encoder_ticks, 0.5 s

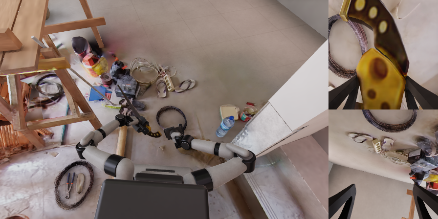R joints -80 61 -94 -136 -90 -13 -57, 394 -76 380, 77 3 -64, -26 93 -26, 74. L joints -52 56 -65 -95 -16 -23 -48, 441 125 252, 6 -43 -90, -65 66 -37, 57. Camera -107 -7 1415, 52 0 -85, 4 -100 3
1137,2743,982,497,1027,1897,1394,74,1458,2682,1312,970,1867,1784,1504,57

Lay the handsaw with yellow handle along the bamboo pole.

1136,2742,981,498,1029,1899,1396,75,1468,2718,1325,948,1826,1737,1501,17
